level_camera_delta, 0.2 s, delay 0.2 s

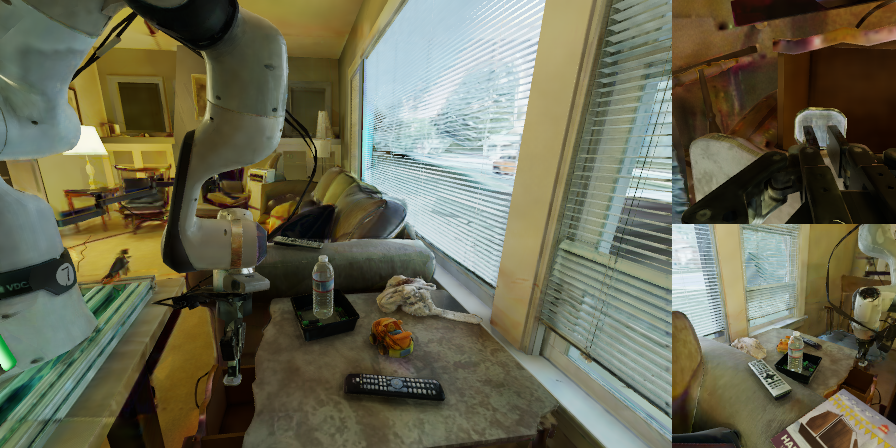R -214 472 480, 4 93 -37, -13 37 92, 14. Camera 520, 0 28 96, 100 -2 0

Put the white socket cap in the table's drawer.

R496493492496503498486
